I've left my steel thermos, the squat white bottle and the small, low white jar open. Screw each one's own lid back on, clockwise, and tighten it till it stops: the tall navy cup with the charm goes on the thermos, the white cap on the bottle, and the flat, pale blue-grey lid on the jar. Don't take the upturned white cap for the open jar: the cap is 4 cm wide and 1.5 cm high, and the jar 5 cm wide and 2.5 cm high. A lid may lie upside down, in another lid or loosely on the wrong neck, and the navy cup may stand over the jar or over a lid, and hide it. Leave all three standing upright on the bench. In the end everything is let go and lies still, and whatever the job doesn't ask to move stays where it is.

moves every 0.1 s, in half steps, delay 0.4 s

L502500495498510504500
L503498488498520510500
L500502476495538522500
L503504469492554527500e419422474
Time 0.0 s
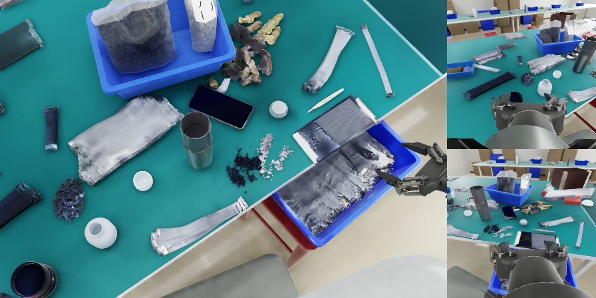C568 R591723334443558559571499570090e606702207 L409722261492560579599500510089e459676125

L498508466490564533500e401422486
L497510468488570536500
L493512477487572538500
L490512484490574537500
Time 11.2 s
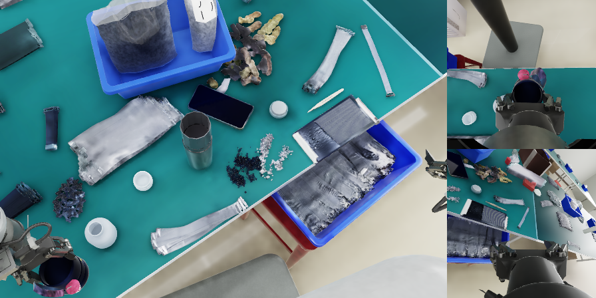C568 R623704344517558579556428541090e613692199 L423734278526596486425511435073e387602224

R461380537535490432500e493512510 L578428570470456454490e482564516
R449388536534486434500e480526511 L582426570473456448490
R438398529534484441500 L583422575476458447490
R428400529534482441500 L577422572474460446490
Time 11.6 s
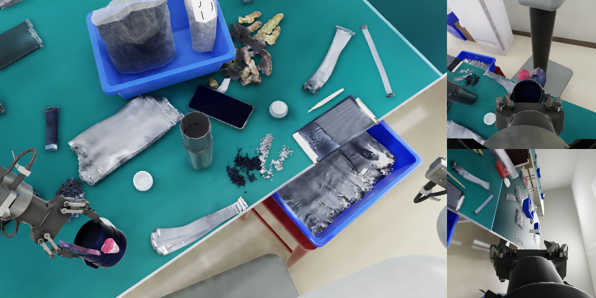C568 R627678352541519589508402517090e614692200 L443717291561577480457511410073e392601237

R407408526532478440500e498516523 L576420574475462443490e481582498
R398418522531476442500e491524529 L574420573478464442490e478586490
R398428513533474447500 L572414574478462437490
R388436511531472446500 L571412576479462435490
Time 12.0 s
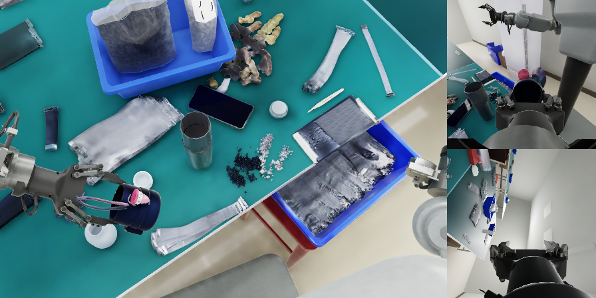C568 R614652358530476592460409489090e615693203 L462700306590542492491501400073e389614240

R376448507529468445500e540492558 L562422567481466441490
R368456502529464445500e542488567 L555432558483470446490
R371470494529464445500 L541450540490478460490e502550501
R366480490529462445500 L530468520494488475490e502538501
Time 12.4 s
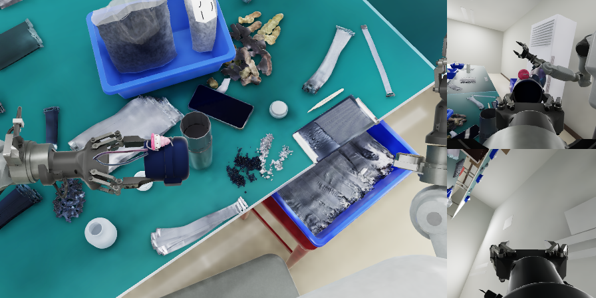C568 R591636361496449586432438460090e619693210 L477681323599498517516483403073e387628240

R364496485527458444500 L512480512499494488490
R362508479526454444500 L503492503
R367524473525450441500
R370534467525448439500
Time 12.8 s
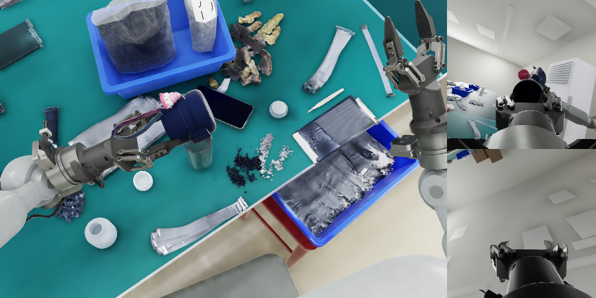C568 R563629359453443567430478432090e629688225 L485670332590472534525468409073e387637240

R381550468524448438500
R387560464522444437500
R404570465520442437500e514246673
R418578467520442437500
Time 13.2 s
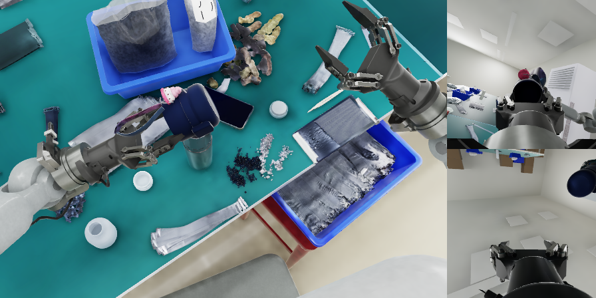C568 R535634352414462533458517411090e639672247 L486669332589471535525468409073e387639240

R435592473517446433500
R433612468515442428500e366282650
R441594471510452443500e389392610
R459554484505472469500
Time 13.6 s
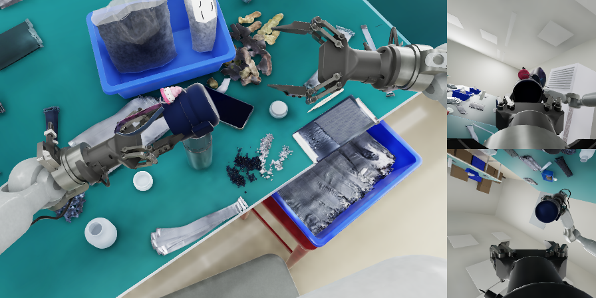C568 R517644345400493495502538407090e640639277 L486669332589471535525468409073e387639240

R487528494501490487500
R496510498
hold
hold
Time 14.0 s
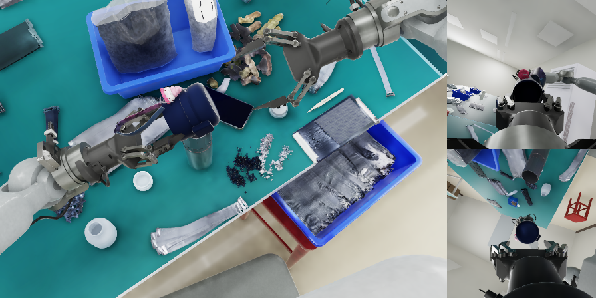C568 R507660340410529467542537417090e625607296 L486669332589471535525468409073e387639240

hold
R492504499
R486504496
R472506489
R460508486e499526513
R452512480e500534515
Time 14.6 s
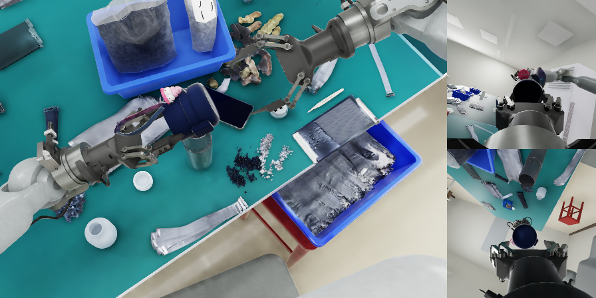C568 R506661340411531466544536418090e623605299 L486669332589471535525468409073e387639240

R450510480
R458512481
R466512483
R479508488e503526508
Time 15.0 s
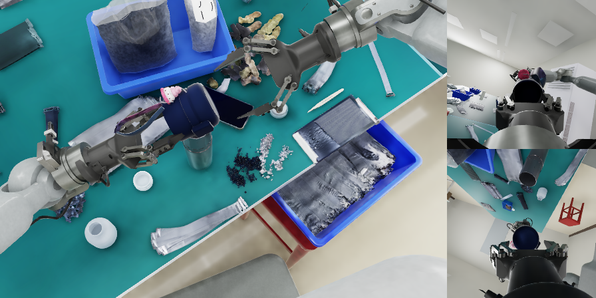C568 R499663338411532467544536418090e621607301 L486669332589471535525468409073e387639240

R489504491e510534502
R497498497499500502460
R499500497500500500460
R501500498500498500460
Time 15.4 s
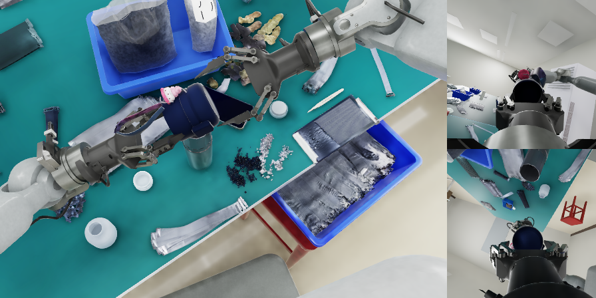C568 R492665335411532466544536418090e620609303 L486669332589471535525468409073e387639240

R500498500500500500460
R498500499500500500460
R498500499500500500460
hold
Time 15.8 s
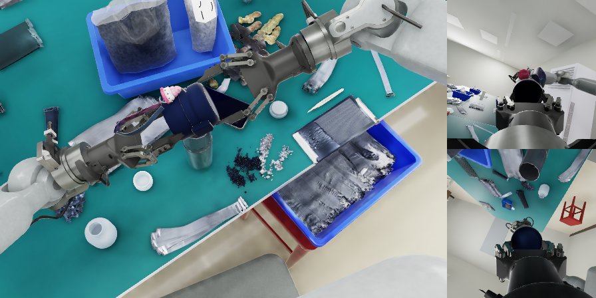C568 R492665335411531466544536418075e621612303 L486669332589471535525468409073e387639240

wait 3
L500500500500500500518
L500500500500500500518
L500500500500500500515
Re509520500 L500500500500500500505
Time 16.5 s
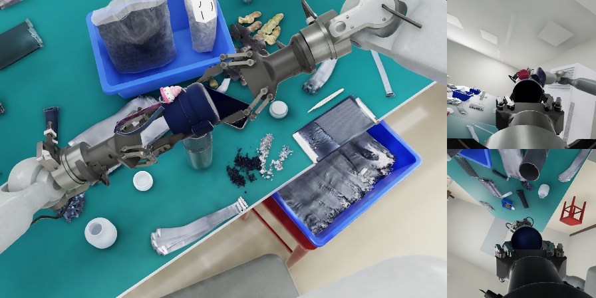C568 R492665335411531466544536418075e621612303 L486669332589471535525468409073e387639240

Re510526498 L491502496
R504498500 L481506494
R510500502 L465522491497498503500
R515496505 L456536491495496506500
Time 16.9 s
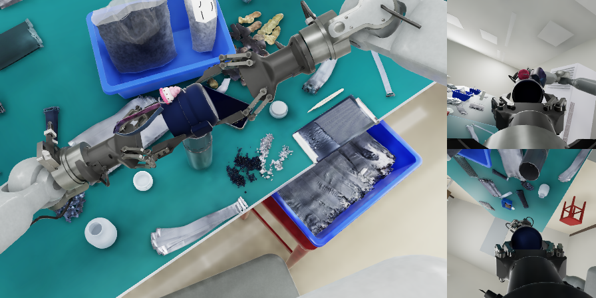C568 R491665335412532466544536418075e621613303 L486669332589471535525468409089e387639240

R518502508509490491490 L461566500491490520500
R518512508518482484490 L474588508486488531500
R502526505532470473490e457486533 L491606516485486539500
R494542499541460464490e436476544 L504622521486482546500
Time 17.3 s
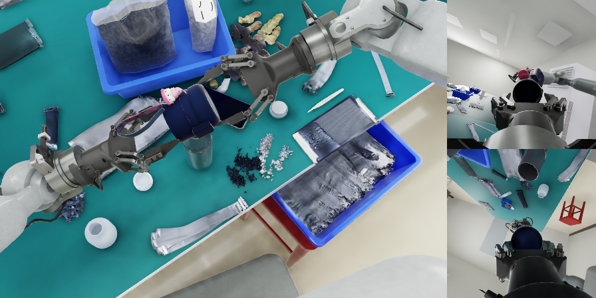C568 R493665335411531466545536418075e621614304 L481672330590473535526467409089e386638238

R482546496544454461490 L505630518490484546500
R480554495548452458490 L503628512495486544500
R478552499551450460490 L495632515501486542500e512516523
R478550499553448460490 L494632513504486539500e513530525
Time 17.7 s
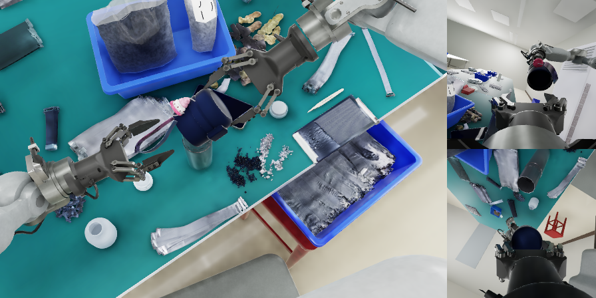C568 R496672335428555458567540437075e613610308 L478695334588503547546469417089e385635237

R477548503554448463490 L492622514505486533500
R475546502553446465490 L491608509507490529500
R473540501549452469490 L490578508506494520500
R472536498545456474490 L491554505503496512500
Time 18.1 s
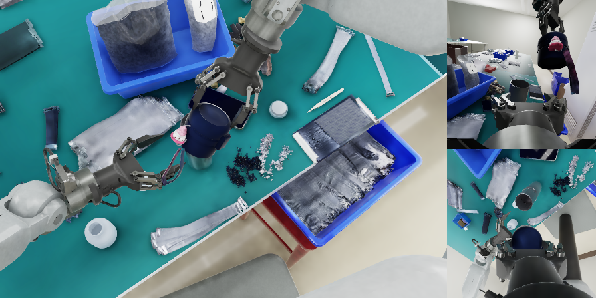C568 R495685336464586465593530479075e594599314 L477722338577529557562487423089e388634243

R477524498532468484490 L491526505502496505500
R478514495520478489490 L496510500
R483504499512490497490 L496504500
R485500495e490494498 L495504502
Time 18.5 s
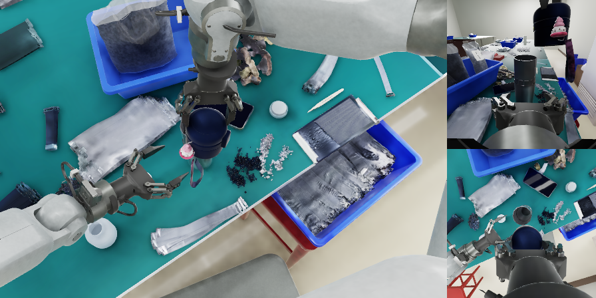C568 R493695338495600492598506519075e577590315 L476739340569538562566500425089e391639248

R487498501e498496499 L495504502
R488498501 L496504500
R487498499
R487496499
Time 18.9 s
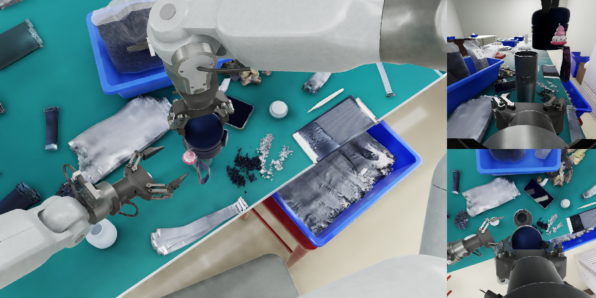C568 R492697337501600501596499529075e571587315 L476740340569538562567500426089e392640249

R493500501
hold
hold
hold
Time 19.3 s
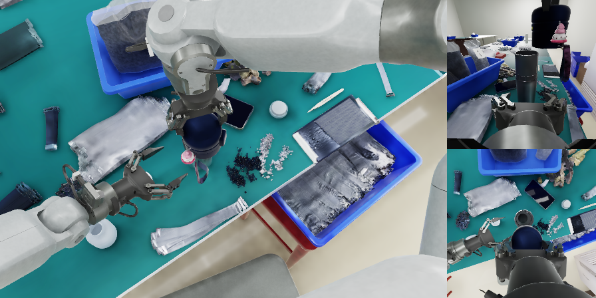C568 R491696337500600501596500529075e570587314 L475740340568538562567500426089e392640249

hold
hold
L505502504
L511506509
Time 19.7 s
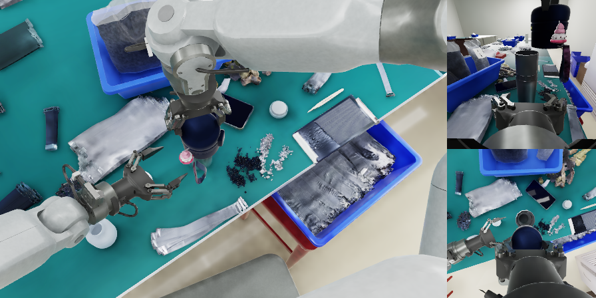C568 R491697337500600501596500529075e570587315 L475740340568538562567501426089e392640249

L523510521
L532514530
Re493486492 L540518538
Re492484490 L543522541
L539520540
L534518537
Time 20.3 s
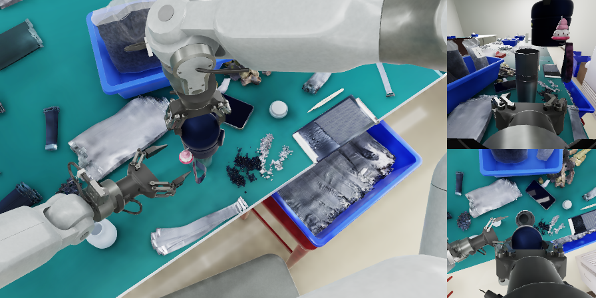C568 R491697337500600501596500529075e570587315 L479742343568538562567501426089e395643253

R496500505 L523512528
R495502511 L516506518e522500523
R493506525 L507502508500500500460e516492518
R491512535e473500501 L504500502499502502460
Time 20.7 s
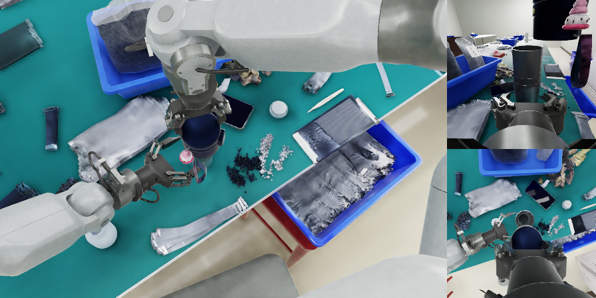C568 R491697337500600502596500529075e569586314 L486746350568538562567500426089e400647259

R487518543e467504505 L498498504500500500460
R488522545 L498498504500500500460
R491532535 L499498502500500500460
R493540525 L499498502500500500460
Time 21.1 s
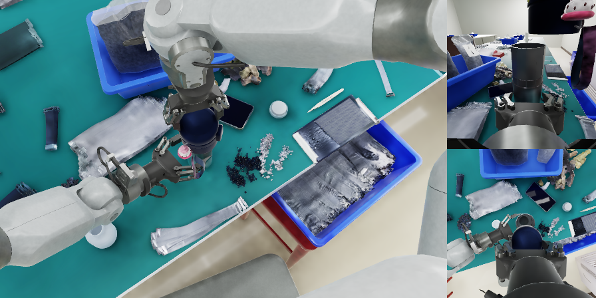C568 R489697342499600501596500529075e567587315 L489748353569538562567500426068e404648262

R498550510 Le507490510
R500558500 Le507490510
R503558499
R501554498e475508502
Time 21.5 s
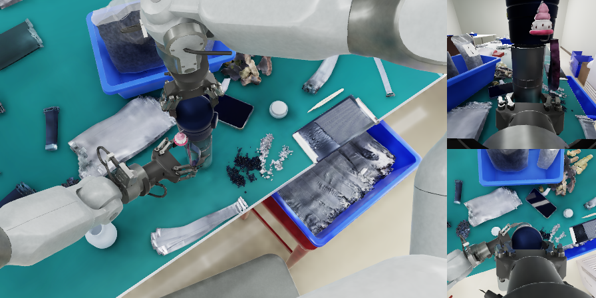C568 R487701349499600502596500529075e563589316 L489748353569538562567500426068e404647263

R501548498e472500498
R503542499
R501532498
R502524501
